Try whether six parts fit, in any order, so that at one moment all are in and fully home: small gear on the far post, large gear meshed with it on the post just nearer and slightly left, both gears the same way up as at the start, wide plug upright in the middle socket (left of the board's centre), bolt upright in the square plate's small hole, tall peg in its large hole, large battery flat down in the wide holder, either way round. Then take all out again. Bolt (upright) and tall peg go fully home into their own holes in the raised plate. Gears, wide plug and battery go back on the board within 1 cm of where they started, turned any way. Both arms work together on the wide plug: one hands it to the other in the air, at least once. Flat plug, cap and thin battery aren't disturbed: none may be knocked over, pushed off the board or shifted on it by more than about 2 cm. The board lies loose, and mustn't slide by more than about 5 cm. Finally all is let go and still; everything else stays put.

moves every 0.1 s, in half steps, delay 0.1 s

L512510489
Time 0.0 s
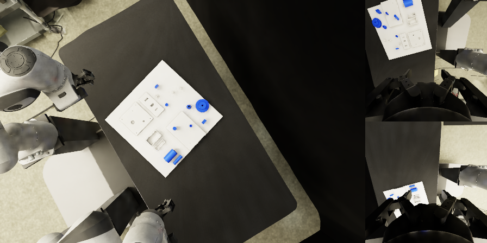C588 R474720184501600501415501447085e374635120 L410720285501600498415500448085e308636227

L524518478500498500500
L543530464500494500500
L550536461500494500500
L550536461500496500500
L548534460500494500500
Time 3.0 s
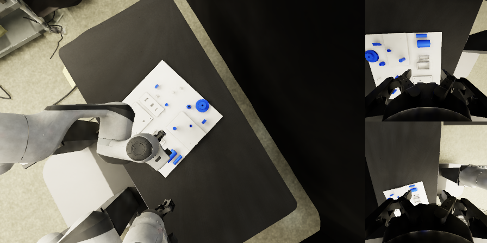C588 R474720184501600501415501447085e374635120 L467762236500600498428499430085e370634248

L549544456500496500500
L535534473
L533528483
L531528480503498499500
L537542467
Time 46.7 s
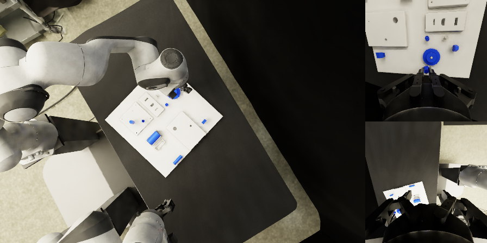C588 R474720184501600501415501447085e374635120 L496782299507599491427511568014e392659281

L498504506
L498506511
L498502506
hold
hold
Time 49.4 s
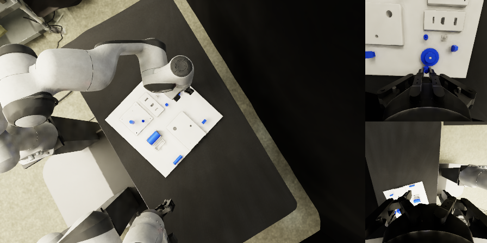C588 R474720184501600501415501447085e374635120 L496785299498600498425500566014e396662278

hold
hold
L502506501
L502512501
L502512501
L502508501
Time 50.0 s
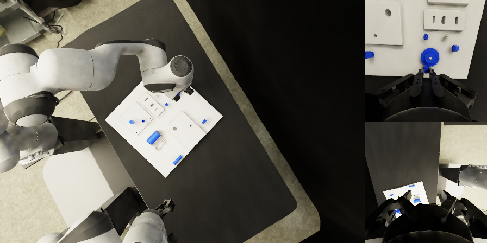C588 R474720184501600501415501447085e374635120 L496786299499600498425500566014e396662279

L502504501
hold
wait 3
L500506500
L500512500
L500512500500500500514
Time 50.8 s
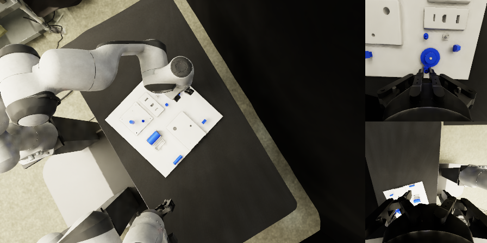C588 R474720184501600501415501447085e374635120 L496788299498600498425500566014e397663279

L500506500500500500514
L500502500502500501514
L500500500502500501507
L499484502
L499468502
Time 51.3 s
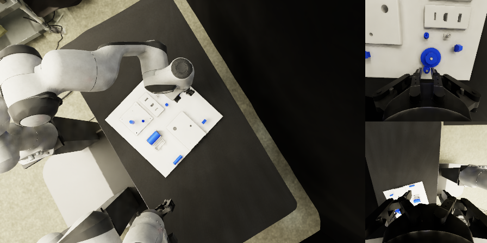C588 R474720184501600501415501447085e374635120 L496788299498600499425500566028e398664278

L513462477
L527468449498502499500
L530482445
L530490452
L532494456499502502500
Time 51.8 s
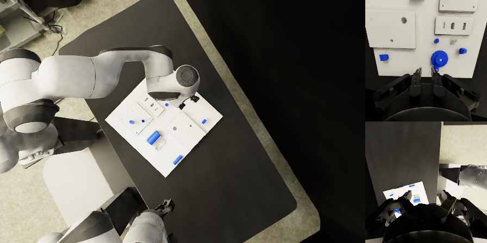C588 R474720184501600501415501447085e374635120 L501781291499600499426500567028e398662274

L538498444
L538500439
L537500445
L535500451500502500500
L536502447
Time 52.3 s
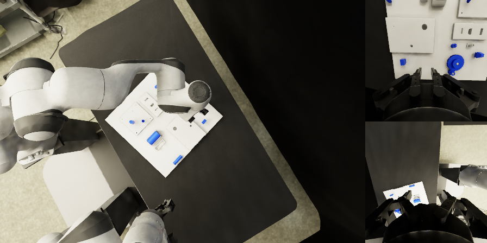C588 R474720184501600501415501447085e374635120 L511781277499600498427500568028e403666270

L532502452
L527502460
L523502470
L513500485
L511504488
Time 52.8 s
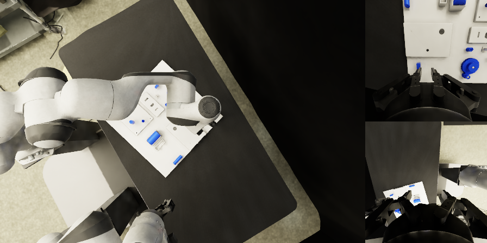C588 R474720184501600501415501447085e374635120 L518781266499600498427501569028e408671265

L508508488
L510510485
L509506487
L507502490
L507504490
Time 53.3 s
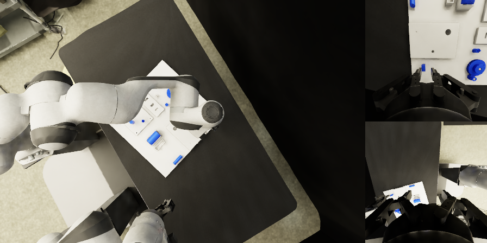C588 R474720184501600501415501447085e374635120 L520783262499600498427501569028e410674264

L508506488
L507506490
L502502497
hold
hold
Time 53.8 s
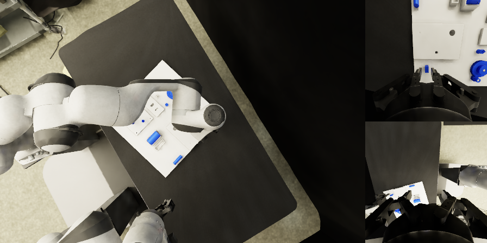C588 R474720184501600501415501447085e374635120 L522784260499600498427500569028e411676263

hold
hold
L500514500500496500500
L500528500500492500500
L500530500501494498500
L503518499
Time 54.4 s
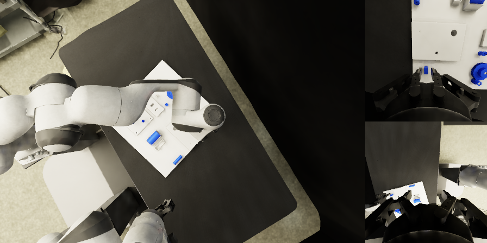C588 R474720184501600501415501447085e374635120 L521787260499600498425500566028e412677263

L502502501500500500472
L499498502500500500472
L499500502500500500474
L500502500500500500484
L500502500500500500488
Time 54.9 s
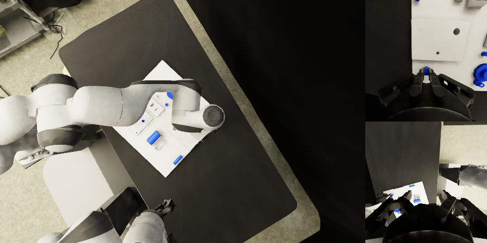C588 R474720184501600501415501447085e374635120 L522788261499600499425500566012e412677262

L500502500500500500488
L497482501500500500488
L497462501
L470450509496500499490
L445456514493502500490
L431468521493502500490
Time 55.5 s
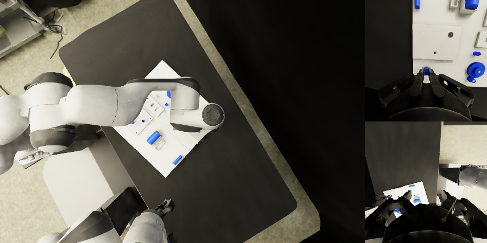C588 R474720184501600501415501447085e374635120 L519781262499600498425501566012e409672263

L434482519494502498490
L433488513494502498490
L428496517492502497490
L451496515
L453496512
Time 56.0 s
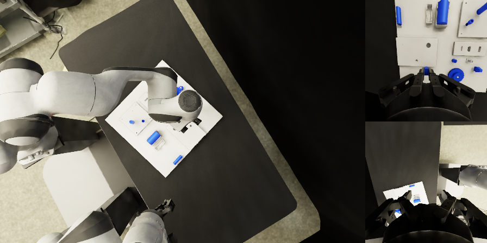C588 R474720184501600501415501447085e374635120 L502778267500600493426505567012e397657268

L446498509496502499490
L427498516494502498490
L449496519495500497490
L453498512495500497490
L447500508494502498490
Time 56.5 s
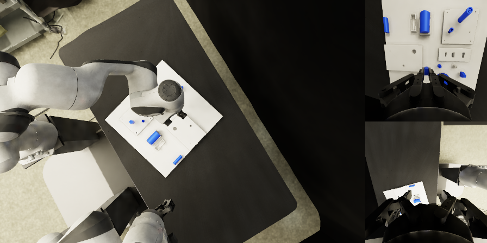C588 R474720184501600501415501447085e374635120 L488777272501599490426507567012e388649270

L426498520494502498490
L449496519
L456502509496502499490
L452508506494502498490
L440508518
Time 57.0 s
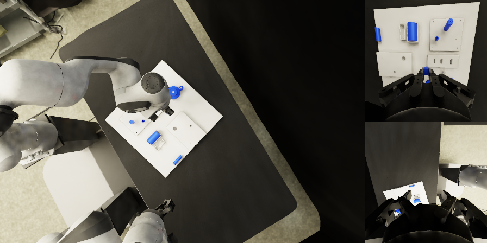C588 R474720184501600501415501447085e374635120 L475778275501599486427510568012e381644271

L450504517497500498490
L477500502
L488508499
L488516504
L485522504
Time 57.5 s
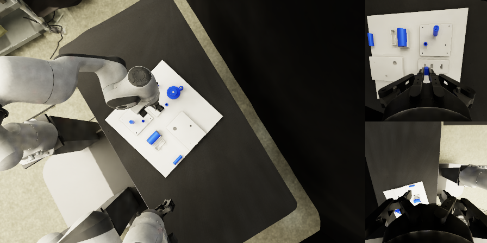C588 R474720184501600501415501447085e374635120 L466780278501599484427512568012e377642271

L489518505
L491512503
L491510503
L491510503
L493512503
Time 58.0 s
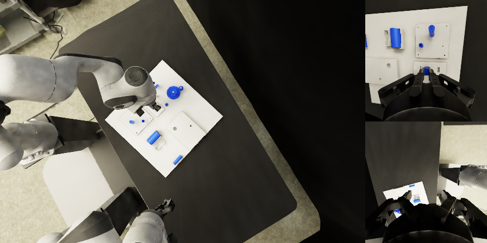C588 R474720184501600501415501447085e374635120 L463784279502599484427512568012e377643272

L493510503
L497504501
L499500502
hold
hold
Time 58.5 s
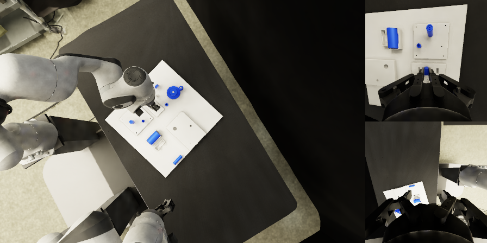C588 R474720184501600501415501447085e374635120 L462786279502599484427513568012e378643273

L507500504
L509504508501502498490
L507504507
L503506502
L503504499
L503504499
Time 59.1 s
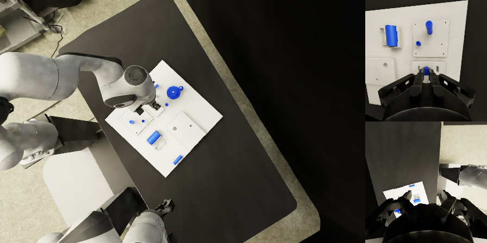C588 R474720184501600501415501447085e374635120 L463786280502599484428513568012e378644274

L502504501
L502504501
L501502503
hold
L501502503
L501502503506500502490
L501504503509500501490
L500504500513500502490
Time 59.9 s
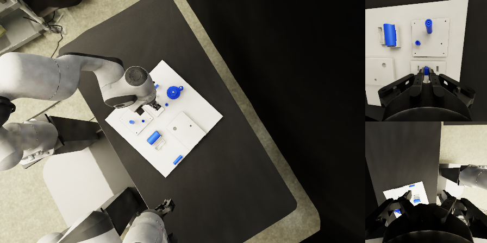C588 R474720184501600501415501447085e374635120 L463787281502599486428511569012e379644273

L500502500513500502490
L501502498518500502490
L501504496518500502490
L501502498512500501490
hold
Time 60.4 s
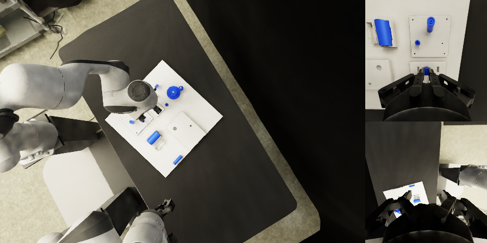C588 R474720184501600501415501447085e374635120 L463788280500600499428501570012e381644268

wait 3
L500502500
L500504500
L500506500
L500508500
L500506500500500500514
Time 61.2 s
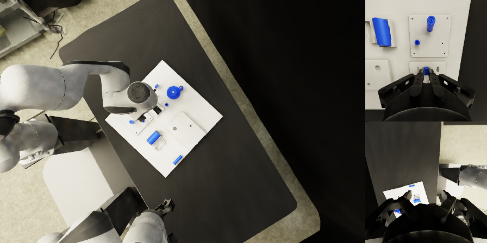C588 R474720184501600501415501447085e374635120 L463789280500600499428500570012e382644268

L500504500500500500513
L500502500500500500513
L500502500500500500506
L500484500
L500468500
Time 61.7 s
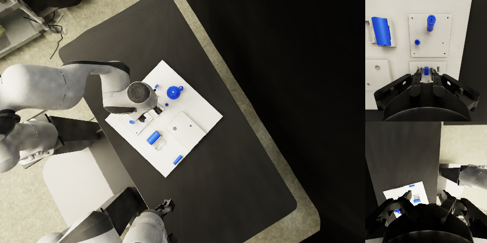C588 R474720184501600501415501447085e374635120 L463789280500600499428501569025e382644268

L522462515
L544470527
L552486530
L553496528
L555498530498500503500
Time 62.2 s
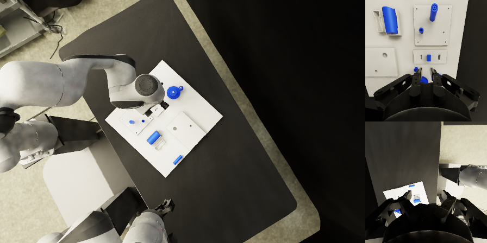C588 R474720184501600501415501447085e374635120 L472782285501600499428501569025e383645269

L563498535
L564502538501498503505
L556504531502500501505
L545502526
L537502520
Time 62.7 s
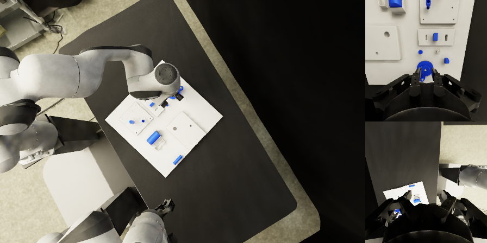C588 R474720184501600501415501447085e374635120 L486782294500600499428500569030e390653274

L520500513
L516506508
L516508508
L519508511
L515506510
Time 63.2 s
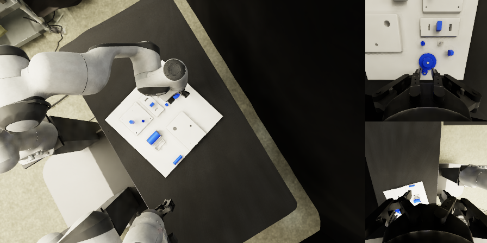C588 R474720184501600501415501447085e374635120 L492784297500600499428500569030e394657276

L513504506
L511504505
L513506506
L512506508
L507504504
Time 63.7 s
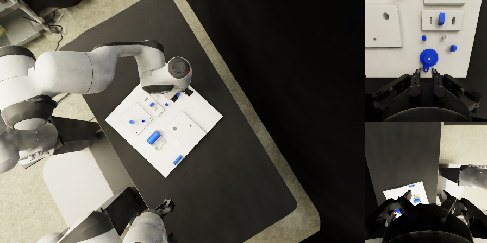C588 R474720184501600501415501447085e374635120 L495785299500600499428500569030e396660277

hold
hold
hold
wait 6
L501508498499498502500
L501518498
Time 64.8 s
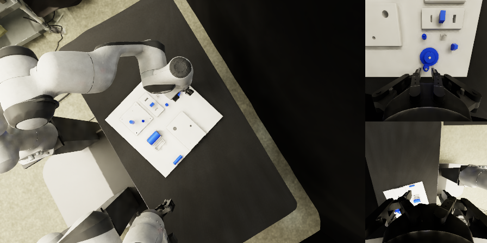C588 R474720184501600501415501447085e374635120 L496785299499600499428500569030e397661277

L503520499
L503514499
L503504499499500497470
L503500499499500497470
L500500500500500500472
